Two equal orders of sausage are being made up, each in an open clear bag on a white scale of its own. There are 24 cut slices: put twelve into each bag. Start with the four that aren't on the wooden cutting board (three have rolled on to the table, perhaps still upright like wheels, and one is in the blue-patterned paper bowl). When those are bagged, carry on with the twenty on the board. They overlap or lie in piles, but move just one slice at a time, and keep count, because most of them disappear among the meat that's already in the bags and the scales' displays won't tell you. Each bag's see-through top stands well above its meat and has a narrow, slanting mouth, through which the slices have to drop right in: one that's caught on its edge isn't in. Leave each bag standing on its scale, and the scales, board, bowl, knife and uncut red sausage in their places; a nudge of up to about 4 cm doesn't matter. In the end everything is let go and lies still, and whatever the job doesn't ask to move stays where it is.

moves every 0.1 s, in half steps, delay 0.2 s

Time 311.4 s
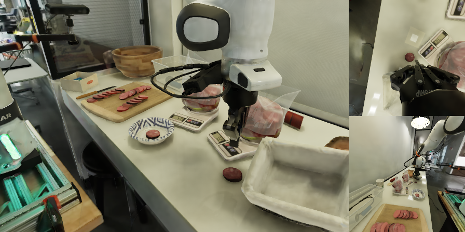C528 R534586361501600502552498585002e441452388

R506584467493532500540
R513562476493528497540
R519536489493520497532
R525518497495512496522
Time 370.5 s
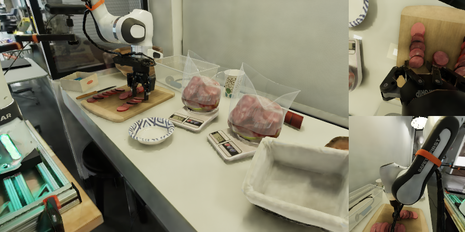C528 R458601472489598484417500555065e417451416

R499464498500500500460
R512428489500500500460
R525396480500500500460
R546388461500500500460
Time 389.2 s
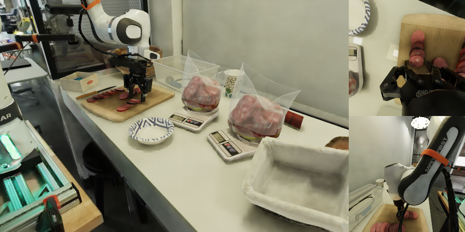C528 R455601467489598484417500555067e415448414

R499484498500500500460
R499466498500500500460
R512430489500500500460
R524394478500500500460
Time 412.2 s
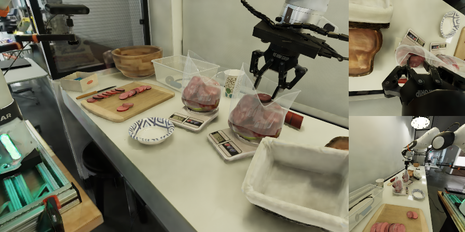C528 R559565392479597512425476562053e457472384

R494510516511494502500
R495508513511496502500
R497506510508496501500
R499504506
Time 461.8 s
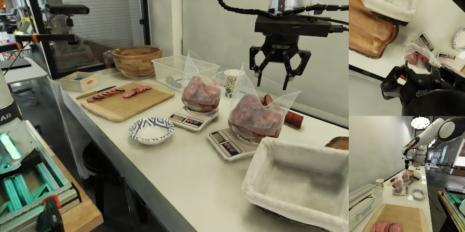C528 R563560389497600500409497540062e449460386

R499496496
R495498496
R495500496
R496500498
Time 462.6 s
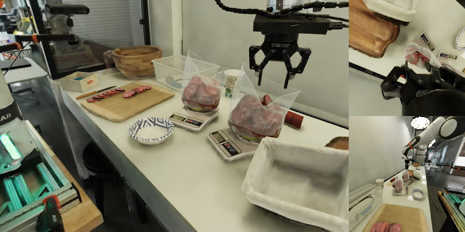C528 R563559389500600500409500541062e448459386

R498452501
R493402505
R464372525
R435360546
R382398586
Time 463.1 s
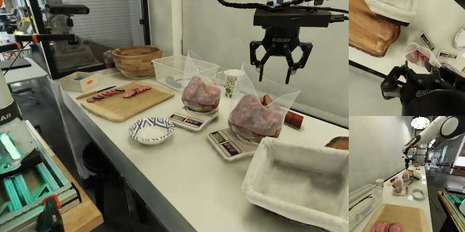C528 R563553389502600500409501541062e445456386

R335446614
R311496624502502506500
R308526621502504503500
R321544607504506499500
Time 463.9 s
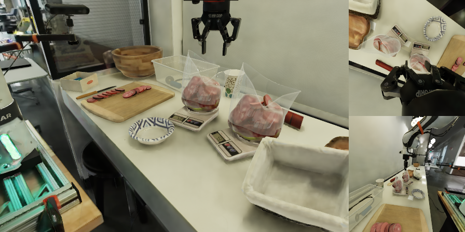C528 R525544421501600501410500544062e418436385

R356548591508512494500
R359546592508512494500
R363542594507512493500
R368544593509514491500
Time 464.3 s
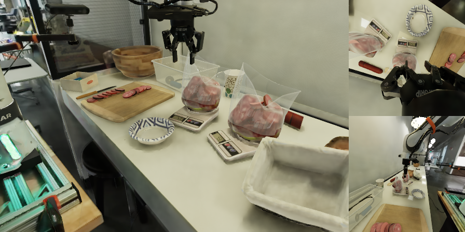C528 R502554437503600505413500549062e410432383

R370546594509514491500
R372552593508514494500
R376556592508514494500
R380560594507514495505
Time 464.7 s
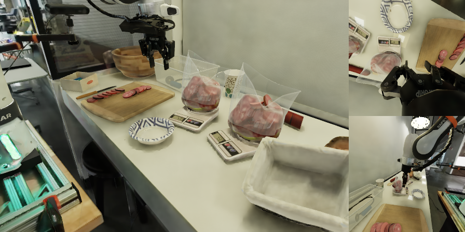C528 R481563453506599509416500554062e404430384

R384568596505512494505
R387574600504512495505
R387580604504510495500
R397584600503510498500
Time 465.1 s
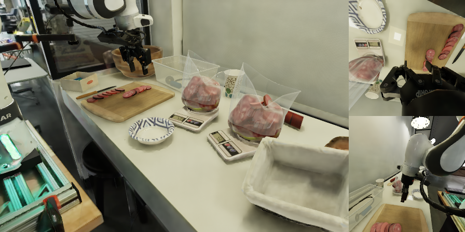C528 R459571467509599513419500559067e402431389

R407588597503508498500
R443590572502506499500
R479590554
R522558528
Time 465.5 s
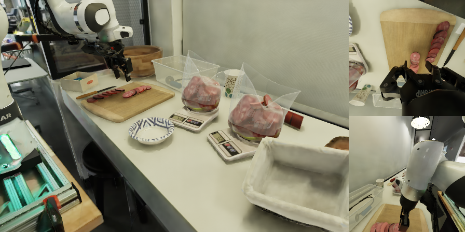C528 R439582480511598515422499562067e401435399

R550528511
R552508508
R544498510
R534498513
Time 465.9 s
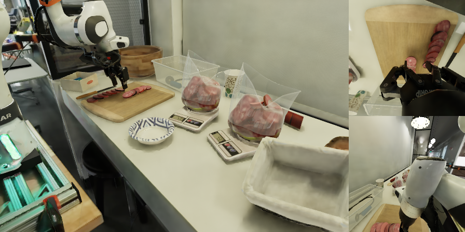C528 R437590482511598515423499563067e402439407

R525498514
R522500514
R522500514
R521502512
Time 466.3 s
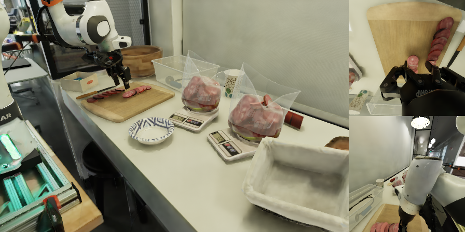C528 R439590481511598515424499564067e403439407

R516506506
R508508501
R502508499
R497504500
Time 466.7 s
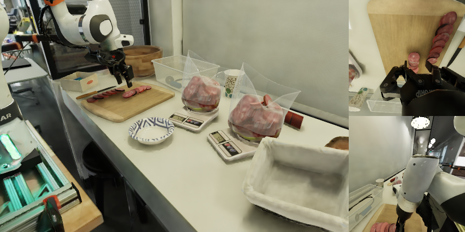C528 R442589483512598516423499564067e403439408

R494502499
R494498499
R496498501
R497498500
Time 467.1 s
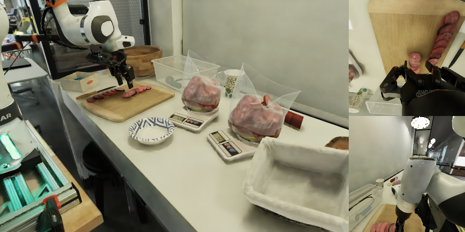C528 R442590483512598515423500563067e404440409

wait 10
R501514502
R502532503
R505546507
R506558508
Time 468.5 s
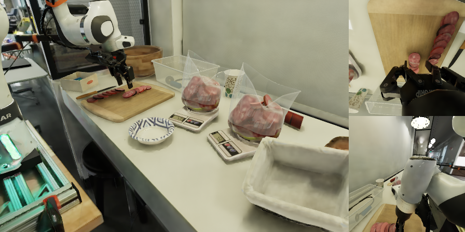C528 R442590483512598515422500563067e404440409

R508558514
R507554517
R507542517
R507532517
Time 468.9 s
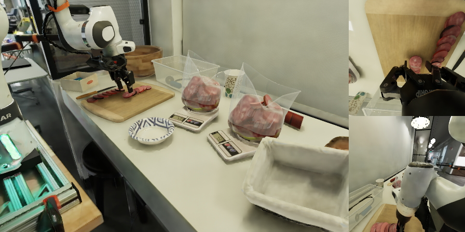C528 R442596482511599513422501563067e405443412

R506522515
R505516514
R505512514
R504510512
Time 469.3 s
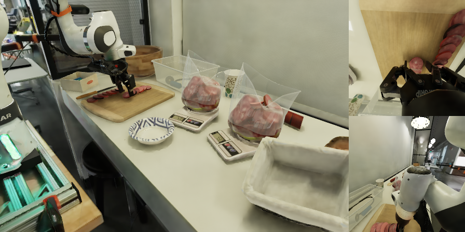C528 R442599483511599513422501563067e406445415

R504510512
R504512512
R504512509
R503510508
R502506503
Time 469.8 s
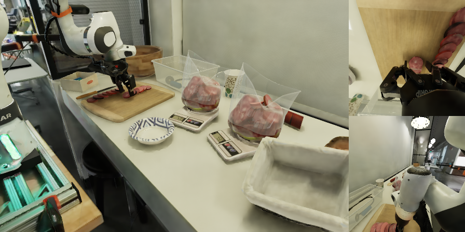C528 R442600483512598514422500563067e406446416

hold
hold
hold
R500496500
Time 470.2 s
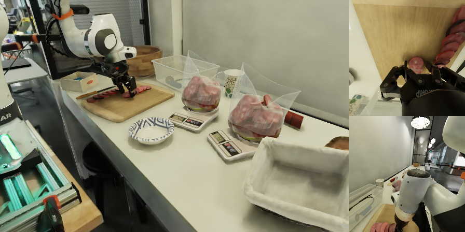C528 R442601484512598515423500563067e407447417

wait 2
R499496498
R499498498
R499498498
R499498498
R499498498
R499498498
R499498498
R499498498
R499498498
R499498498
R499498498499500498460
R499498498499500498460
R499480498499500498460
R500464497500500500460
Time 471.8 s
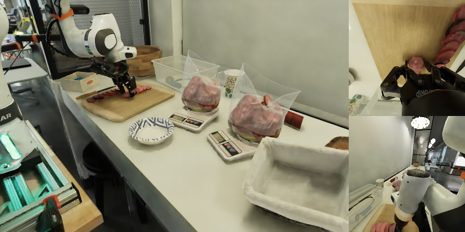C528 R443601485512598515423500563058e407447417

R511430485498502501460
R524400471497502500460
R543396450497500500460
R559400431
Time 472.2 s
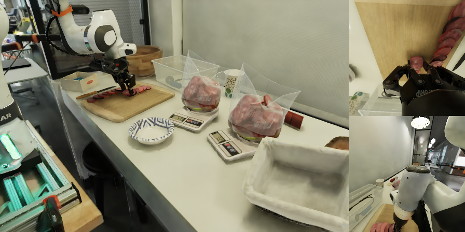C528 R443596486512598515423500564048e406444414

R554428430
R542454438
R517478458
R500494476497496502490
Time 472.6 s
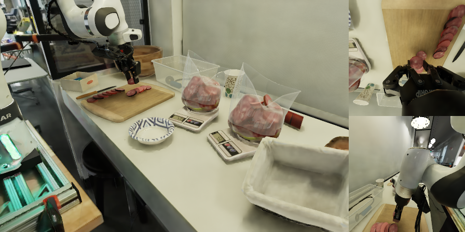C528 R452582480514598515424500565048e405437403

R491502487498496504490
R491502491498494504490
R496502491497494502490
R499502488
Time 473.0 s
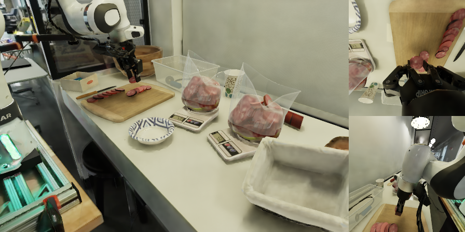C528 R454580477513598515424500565048e405435399

R500500490
R499498496
hold
hold
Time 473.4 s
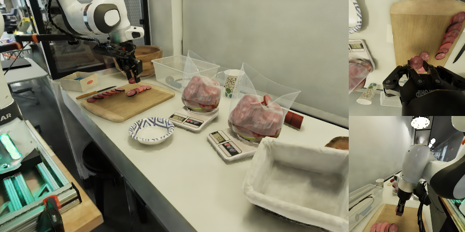C528 R453581476512598514423500564048e405435399

hold
hold
hold
hold
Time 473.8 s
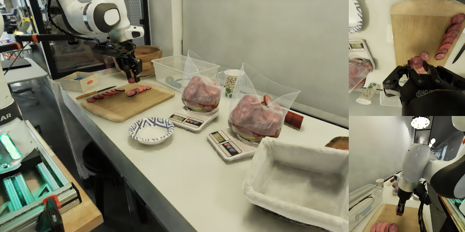C528 R453580476512598514422500563048e405435399

R534482454
R566462409
R602438360498498501490
R621418331497496502490
R620412334497492502490
R612414347497490502490
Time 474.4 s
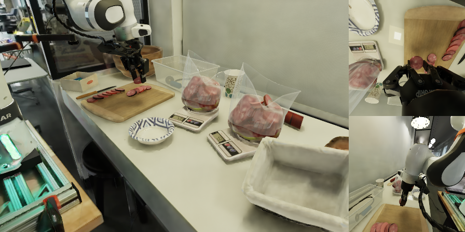C528 R463577463511599513422501563048e405433391

R607420368496488505490
R608428379496488505490
R621432390495486506490
R633432397493486505490
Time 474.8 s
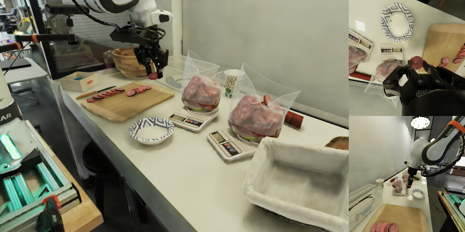C528 R481564438509599510419501559048e402429377

R644434403492486506490
R652436407491486504490
R661440413491488504490
R671446416489488505490
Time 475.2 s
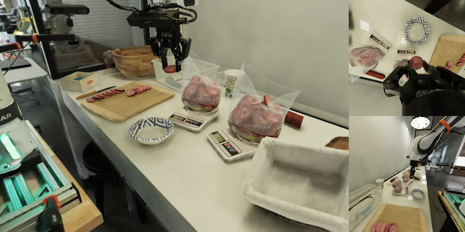C528 R498553420505600508415500553048e402428372

R679454420489488505490
R687458425487488506490
R695472426488490504490
R702482429488490504490
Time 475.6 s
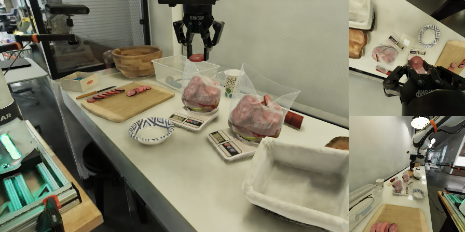C528 R515543407503600506412500548048e407430373

R706514435490492502490
R709540438490494502490
R695578450491498501490
R679606462491498501490
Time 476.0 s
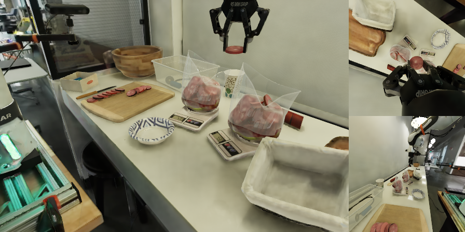C528 R541536394501600504410499543048e425438379

R631624484493498500490
R592630501493498500490
R548610515
R523586523
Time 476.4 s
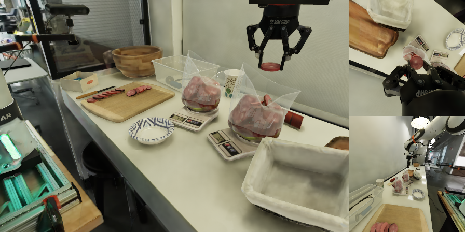C528 R559545386500600502410499543048e442451383

R519544521498498494490
R519514516500500493490
R520504511500500493514
R520504508500500493512
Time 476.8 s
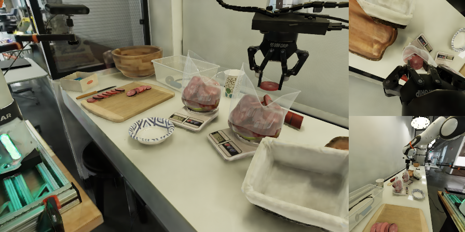C528 R561558388497600500409497542048e447458385

R520506508498500494512
R519510506498500494505
R517510507498500494500
R517512507498500494500
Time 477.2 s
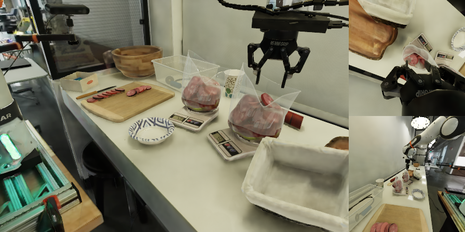C528 R561557388497600501409497542060e447458385

R516512506498500494500
R513512505
R510512503
R504510499
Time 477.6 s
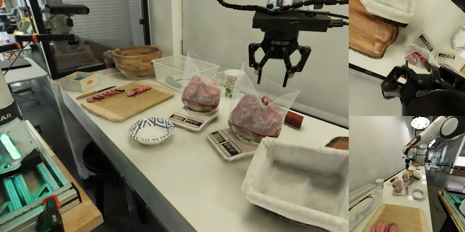C528 R562557389499600501409499542060e447458385

R503506498
R502502496
R500498497
R500496497
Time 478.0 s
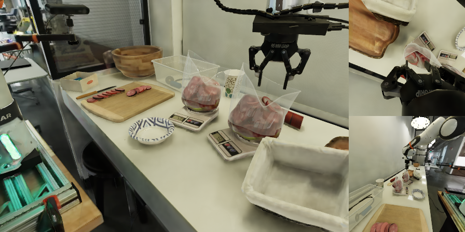C528 R563559389500600500409500541060e448458385

hold
hold
hold
hold
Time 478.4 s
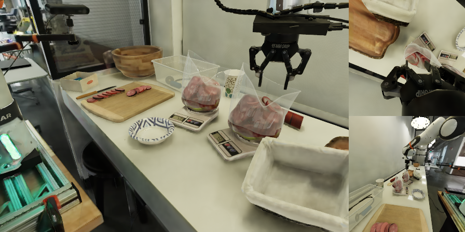C528 R563559388500600500409500542060e448458385

R496448505
R491400509
R460370530
R428356551
R375394586
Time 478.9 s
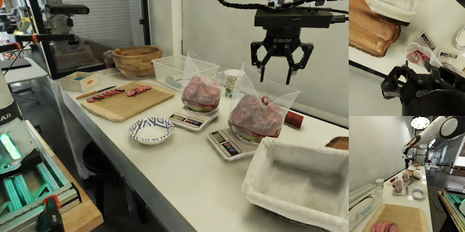C528 R564556389501600500409501541060e447458386

R327442612496502505500
R302494622497504507500
R298524620500504503500
R306538607502506499500
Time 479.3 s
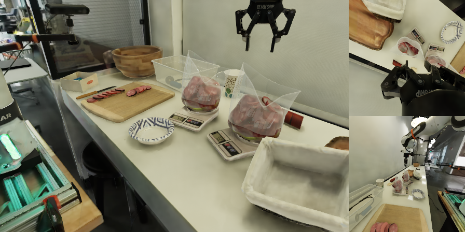C528 R552537404502600501409501542060e435446387

R317540598503506498500
R322540591505508497500
R328540592504508495500
R332538592505510494500
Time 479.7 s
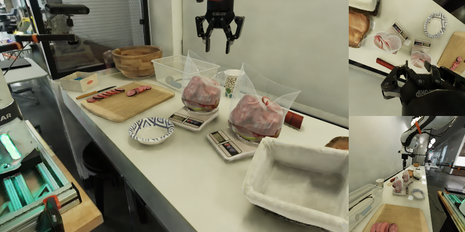C528 R528543424501600503411499546060e421437387

R334536595505510494500
R338534593506510491500
R340534593506510491500
R345544590506510491500
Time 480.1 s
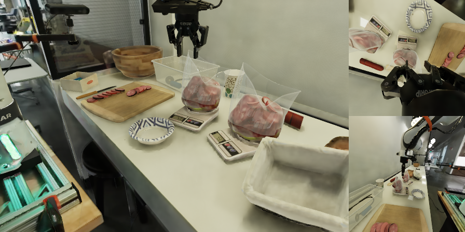C528 R506550442502600506414499551060e411433385

R349552587507510493500
R356566584506510491505
R364578581504510492505
R368584583504510492505
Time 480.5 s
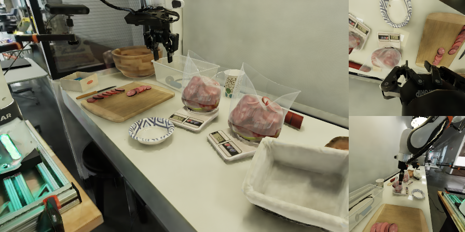C528 R484558459506599510417499556061e405431386

R372590586505510494500
R375592590504508495500
R375592593504506495500
R384594589502504496500
